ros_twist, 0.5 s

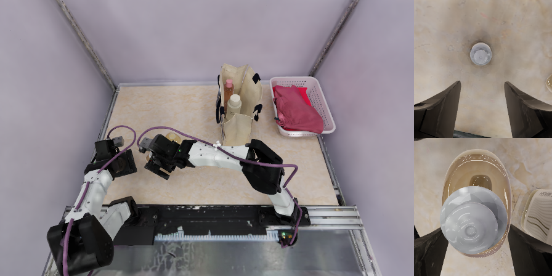R 194 180 98, 23 59 -78, 93 -36 0, 76. L 194 359 54, 47 13 -87, 27 -96 0, 56. Camera -111 -22 854, 50 3 -86, 0 -100 -3

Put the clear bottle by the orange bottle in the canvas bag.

right_twist: {linear: {x: 0.026, y: 0.066, z: 0.045}, angular: {x: 0.05, y: -0.01, z: -0.01}}
right_gripper: {position: 0.076}
left_twist: {linear: {x: 0.000, y: -0.001, z: 0.001}, angular: {x: 0.00, y: 0.00, z: 0.00}}
left_gripper: {position: 0.056}
